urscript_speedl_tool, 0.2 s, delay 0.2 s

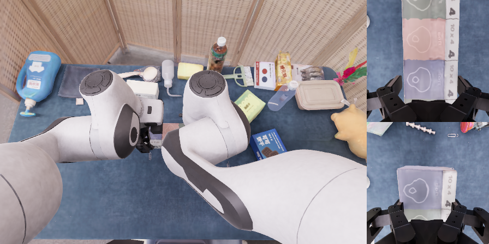R 51 676 216, 0 100 0, -2 0 -100, 63. L -93 679 220, 21 98 -1, -1 0 -100, 85. Camera 819, 2 93 36, 100 -2 0

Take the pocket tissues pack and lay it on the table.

speedl(in_tool([0.002, 0.001, 0.001, 0.00, 0.00, 0.00]), a=5) # right
rq_move(95) # right
speedl(in_tool([0.000, 0.001, -0.003, -0.01, 0.01, 0.02]), a=5) # left
rq_move(93) # left
